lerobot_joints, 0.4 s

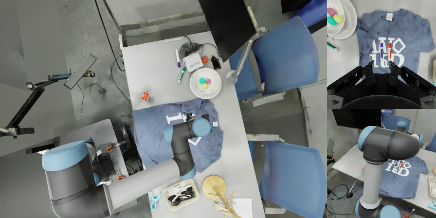R joints -185 -67 94 -116 -90 4, 619 78 192, -1 0 -100, -16 -99 0, 48. Camera 492 162 1084, 2 6 -100, 94 -35 0
{"j1.pos": -185.2, "j2.pos": -67.4, "j3.pos": 94.1, "j4.pos": -115.9, "j5.pos": -90.0, "j6.pos": 3.8, "grip.pos": 56}

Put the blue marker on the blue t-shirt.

{"j1.pos": -185.2, "j2.pos": -67.8, "j3.pos": 93.9, "j4.pos": -115.8, "j5.pos": -90.0, "j6.pos": 3.8, "grip.pos": 56}
